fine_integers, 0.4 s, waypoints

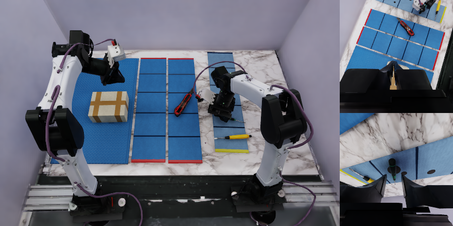R 344 -240 37, 2 1 -100, 93 -38 1, 45. L 434 201 215, 23 -78 -59, -96 -28 1, 0. Camera -94 40 851, 49 -3 -87, -6 -100 0
34414,-24023,3652,26037,17519,275,4495,43384,20091,21475,19238,-14328,9714,0

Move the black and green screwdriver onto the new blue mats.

34318,-24007,2272,26162,17533,-121,4442,43377,20076,21402,19246,-14359,9644,0
